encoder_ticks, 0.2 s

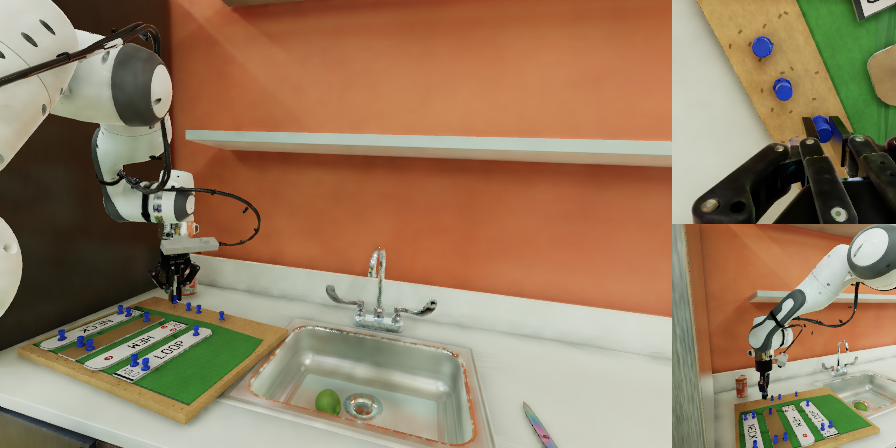R joints 17 43 10 -91 -6 132 -37, 626 297 168, -3 2 -100, -89 45 3, 12. Camera -78 -368 532, 95 28 -16, 29 -96 5
2238,2536,2157,1013,1977,3552,1629,12

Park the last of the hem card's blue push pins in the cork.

2245,2542,2149,1017,1956,3574,1638,0
